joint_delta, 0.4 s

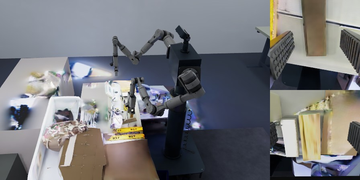R joints -60 80 118 -106 18 140 -3, 460 -411 213, 2 -1 -100, 2 -100 1, 81. L joints 33 114 -45 -70 -31 104 -89, 367 36 72, 8 2 -100, 21 -98 0, 57. Camera 495 1561 1365, -9 -82 -56, -99 11 0

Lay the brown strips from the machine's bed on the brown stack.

L505499506519502481505502
